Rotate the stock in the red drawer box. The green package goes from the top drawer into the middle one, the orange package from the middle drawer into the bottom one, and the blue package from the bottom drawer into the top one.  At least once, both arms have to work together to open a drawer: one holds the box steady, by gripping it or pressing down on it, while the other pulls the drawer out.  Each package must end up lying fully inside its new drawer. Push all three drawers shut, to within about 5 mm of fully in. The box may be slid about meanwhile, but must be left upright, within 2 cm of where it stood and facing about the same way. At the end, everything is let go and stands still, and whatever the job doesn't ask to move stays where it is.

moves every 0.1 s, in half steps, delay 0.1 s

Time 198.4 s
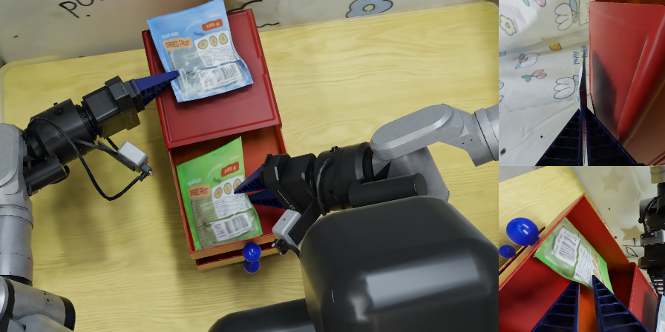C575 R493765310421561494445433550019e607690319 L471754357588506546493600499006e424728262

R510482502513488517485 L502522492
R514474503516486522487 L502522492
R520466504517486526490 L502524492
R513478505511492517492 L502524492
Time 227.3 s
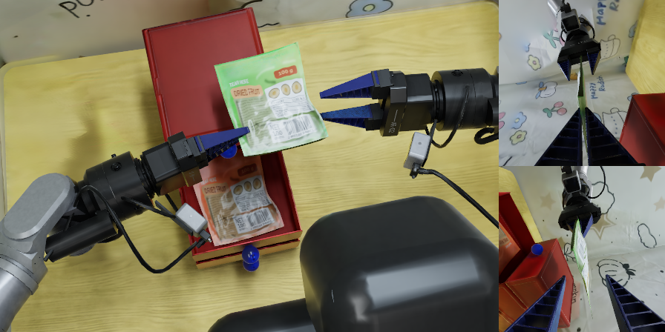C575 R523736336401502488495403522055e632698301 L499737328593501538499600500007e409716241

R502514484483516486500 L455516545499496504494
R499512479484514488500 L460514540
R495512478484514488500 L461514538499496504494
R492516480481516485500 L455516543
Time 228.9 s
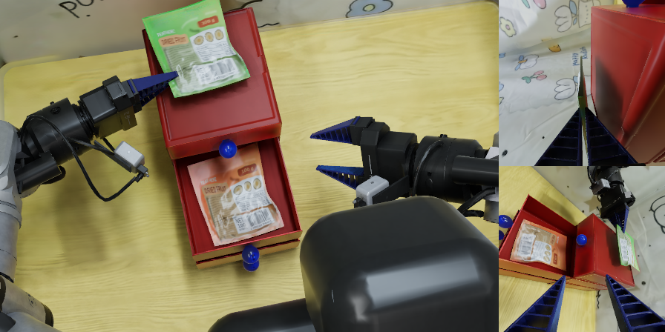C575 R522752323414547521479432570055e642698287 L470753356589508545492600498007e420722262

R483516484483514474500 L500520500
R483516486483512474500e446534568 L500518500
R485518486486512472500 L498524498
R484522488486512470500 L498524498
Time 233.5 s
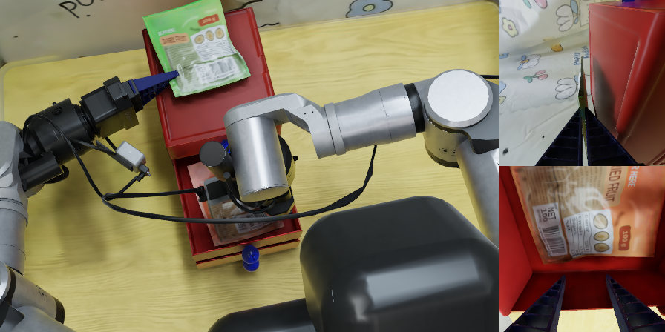C575 R511791319509600503477499597055e563704320 L470754357589505545494600501006e422724264

R500514498 L497528493495500505495
R500508500 L497528493495500505495
L497528493495498505495
L497528493495498505495
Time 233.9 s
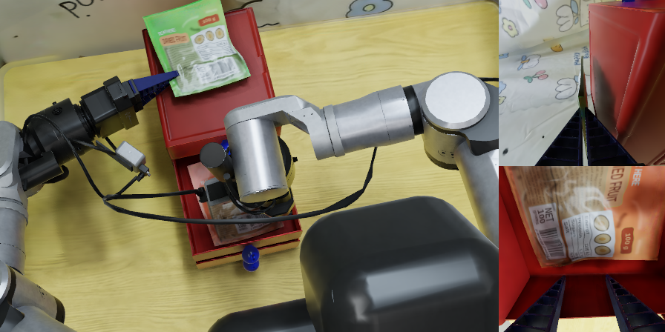C575 R511793319509600503477499597055e562705320 L470754357589505545494600501006e422724265

L497528493495500503495
L497528493495500503495
L497528493495500505495
L497528493495500505495
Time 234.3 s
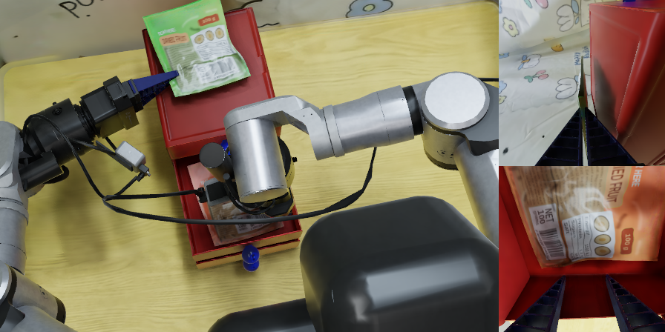C575 R511793319509600503477499597055e562705320 L470754357589505545494600501006e422724265

L497528493495500505495
R500504498 L497528493495500505495
R500508498 L497528493495498505495
R500510498 L497528493495498505495
R502510500 L497528493495500505495
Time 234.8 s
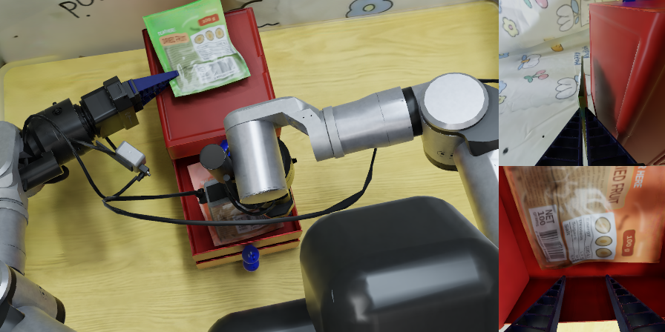C575 R511794319508600503477499597055e562706320 L470754357589505546494600501006e422724265

R502510500 L497528493495500505495
R502510500 L497528493495500505495
R500510500 L497528493495500505495
R500510500498500498500 L497528493495500505495
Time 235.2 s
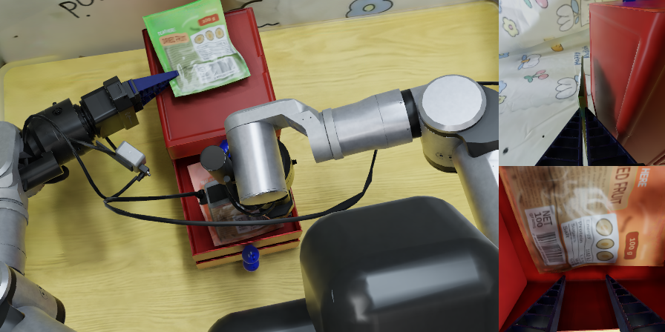C575 R511796319508600503477499597055e562707319 L470754357589505546494600501006e422724265

R502510498 L497528493495500505495
R502510498 L497528493495500505495
R500500500 L497528493495500505495
L497528493495500505495
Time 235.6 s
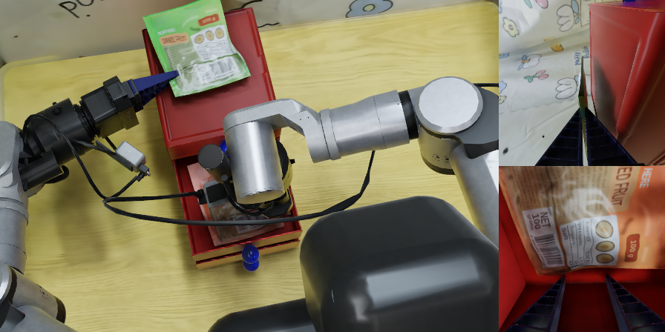C575 R510797319509600502477500597055e561707319 L470754357589505545494600501006e422724265

R500500498 L497528493495498505495
R502498498 L497528493495498505495
R502496498 L497528493495500505495
R502496498 L497528493495500505495
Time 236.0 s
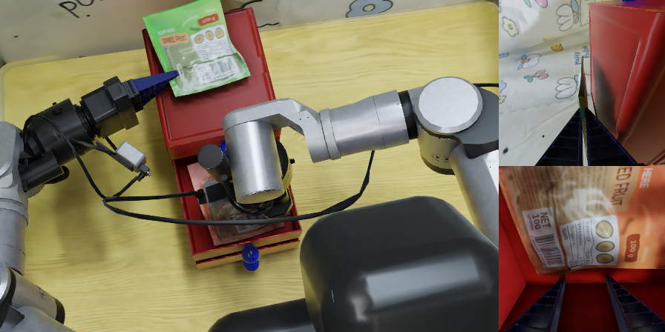C575 R510797319509600502477500597055e561707319 L470754357589505546494600501006e422724264

R496496499499500506500 L497528493495500505495
R490496500497502512500 L497528493495500505495
R480498496496502516500 L497528493495500505495
R477500495497500514500 L497528493495500505495
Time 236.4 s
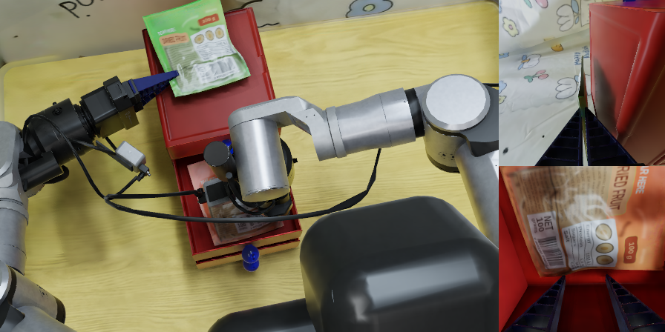C575 R509796319504600501477500597055e564707320 L470754357589505546494600501006e422724265

R479500493497500512500 L497528493495500505495
R482498496498500510500 L497528493495500505495
R486498497498500508500 L497528493495500505495
R488498497499500506500 L497528493495500505495
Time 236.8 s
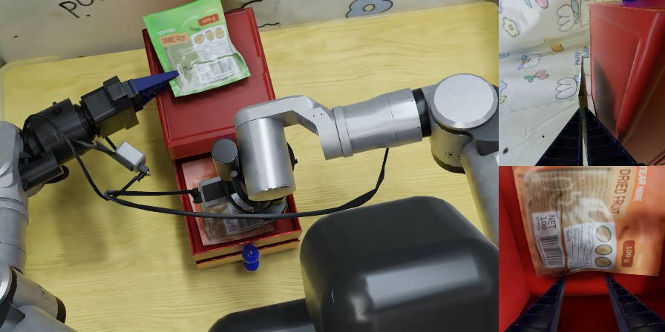C575 R505796318497600499477500597055e566708320 L470754357589505545494600501006e422724265

R488500497499500506500 L497528493495498505495
R488500497499500506500 L497528493495498505495
R492498498 L497528493495500505495
R496498501499488504500 L497528493495500505495
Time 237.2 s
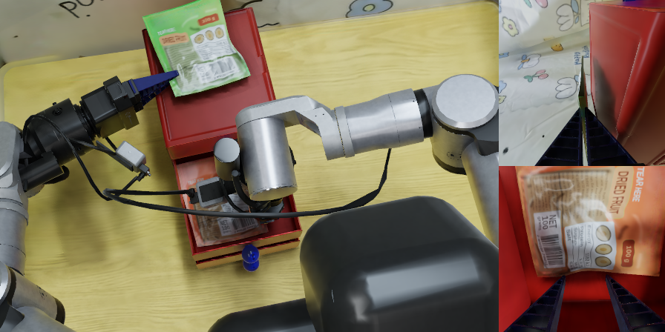C575 R502796317492600498477500597055e567708320 L470754357589505546494600501006e422724264

R498498502499476506500 L497528493495500505495
R500500502499474506500 L497528493495500505495
R498500500499472506500 L497528493495500505495
R496500499497484503500 L497528493495500505495
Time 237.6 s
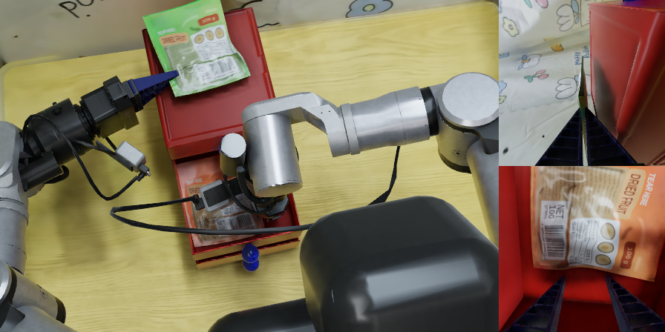C575 R503796318490599496462499592055e568708321 L470754357589505546494600501006e422724265

R495498497 L497528493495500505495
R493498494 L497528493495500505495
R493498494 L497528493495500505495
R493498494 L497528493495500505495
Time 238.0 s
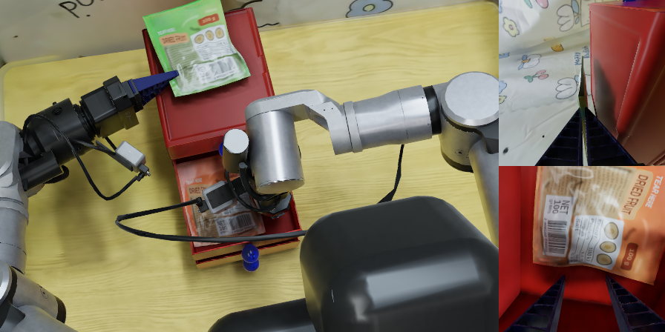C575 R503797318490599495458500591055e569708321 L470754357589505545494600501006e422724265

R493498496 L497528493495498505495
R495498497 L497528493495498505495
R495498497 L497528493495500505495
R495498497 L497528493495500505495
R495498497 L497528493495500505495
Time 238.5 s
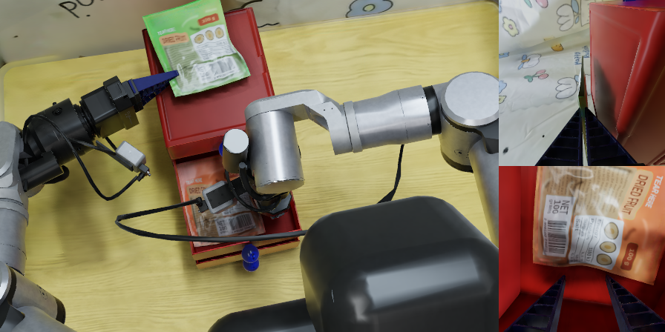C575 R503797318490599495458500591055e569708321 L470754357589505546494600501006e422724265

R495498497 L497528493495500505495
R490492492508500510500 L497528493495500505495
R484486488514500518500 L497528493495500505495
R487486487516498520500 L497528493495500505495
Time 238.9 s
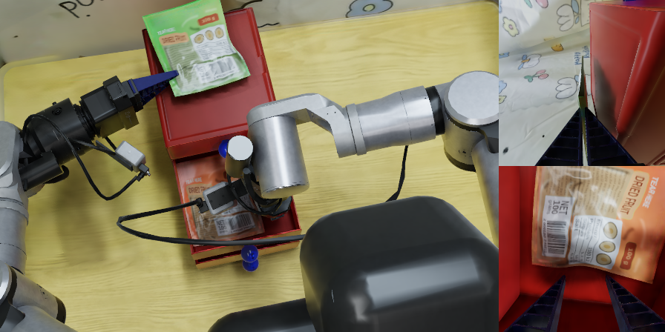C575 R503796318487599499459495591055e571708321 L470754357589505546494600501006e422724265

R488486491514500518500 L500528492495500505495
R488488491514502518500 L500528492495500505495
R487488493514502518500 L500528492495500505495
R486490491509506523500 L500528492495500505495
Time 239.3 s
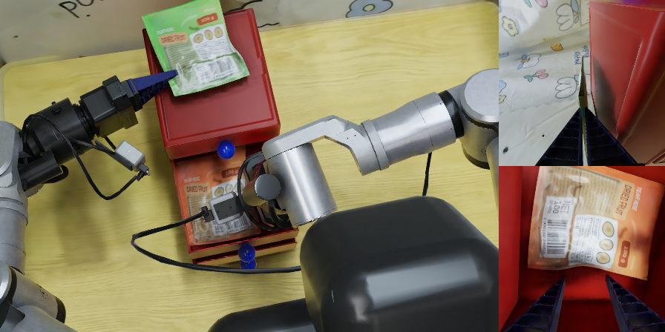C575 R501794318476596512463480591055e577708322 L470754358589505546494600501006e422724265

R486490489503512525500 L500528492495500505495
R486490489500514527500 L500528492495500505495
R486488491500514527500 L500528492495500505495
R484488490498512528500 L500528492495500505495
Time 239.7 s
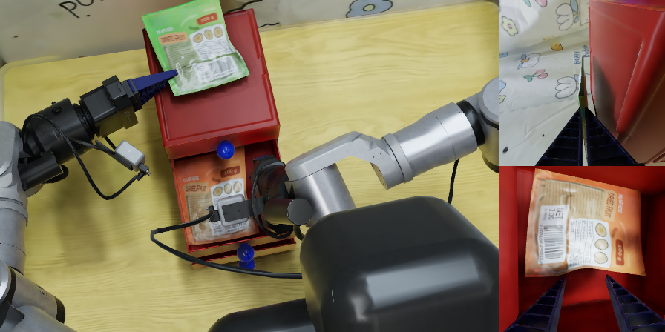C575 R500793317462591518476471593055e584712320 L470754358589505546494600501006e422724265

R484486490495512530500 L500528492495500505495
R482484490495512532500e555540473 L500528490495500505495
R482484490495512534500e556544468 L500528490495500503495
R484486488493510533500 L500528490495502503495
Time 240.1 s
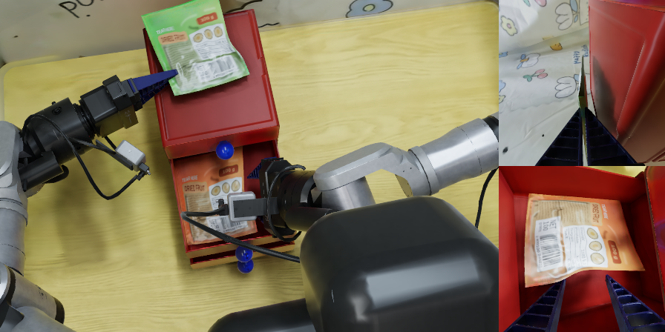C575 R498791317446581522492469595055e594718317 L470754358588505546493600501006e422724264

R488484489493506529500 L500528490495502503495
R490484492493506529500 L502528490495500505495
R489486493493506529500 L502528490495500505495
R499490496504500517500 L500528490495502505495
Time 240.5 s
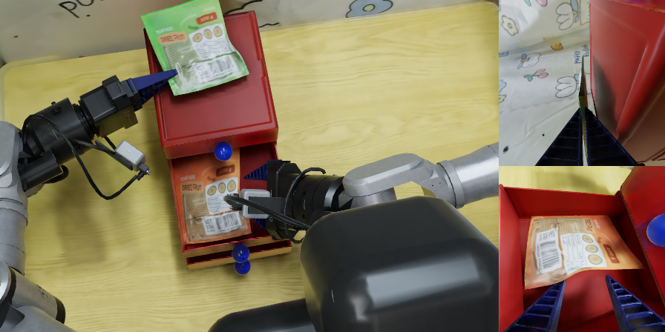C575 R495788316431569522503473596055e604724311 L470754358588505546494600501006e422724265

R506488499515496507500 L500528490495502505495
R502492498521486497500 L500528490495502505495
R498496498525480491500 L500528490495500505495
R490496498521476490500 L500528490495500505495
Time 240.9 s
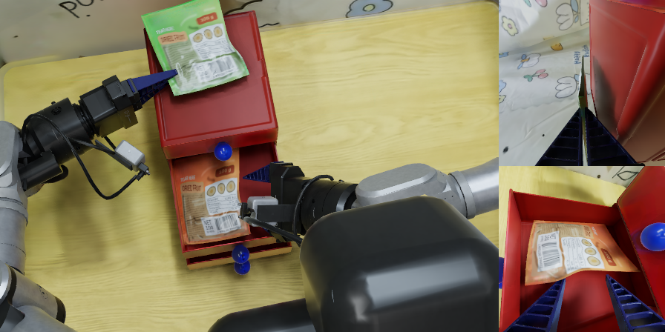C575 R495786316427564525498462593055e608725308 L470754358589505546494600501006e422724265

R489500495514474491500 L502528490495500505495
R488500499512474492500 L500528490495502503495
R489500502512476492500 L500528490495502503495
R491502504510476492500 L500528490495500505495
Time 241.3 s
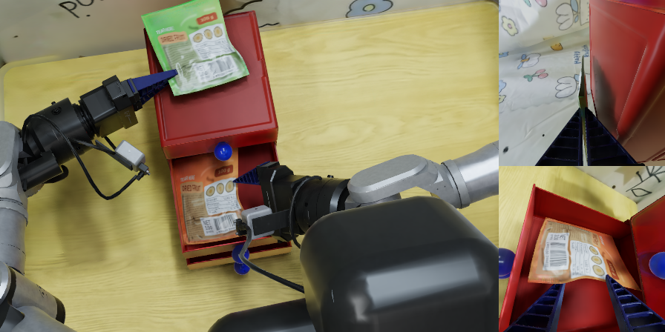C575 R492785314426565518479453586055e604720313 L470754358589505546494600501006e422724265

R489502502508474492500 L500528490495500505495
R489502502508472492500 L500528490495500505495
R487502503508472492500 L500528490495502505495
R495504493515472497474e492482508 L500528490495502503495
